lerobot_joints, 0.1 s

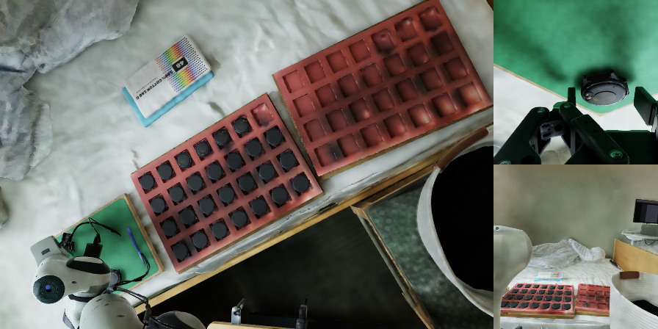R joints 63 86 10 -51 -22 169 7, 810 -286 37, 51 -15 -85, 27 96 -1, 62. Camera -6 -457 1137, 20 -8 -98, -98 -2 -20
{"j1.pos": 63.1, "j2.pos": 86.0, "j3.pos": 10.3, "j4.pos": -51.0, "j5.pos": -22.1, "j6.pos": 169.0, "j7.pos": 7.2, "grip.pos": 70}

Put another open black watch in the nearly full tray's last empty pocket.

{"j1.pos": 63.2, "j2.pos": 86.9, "j3.pos": 10.7, "j4.pos": -49.3, "j5.pos": -21.9, "j6.pos": 168.6, "j7.pos": 6.7, "grip.pos": 65}
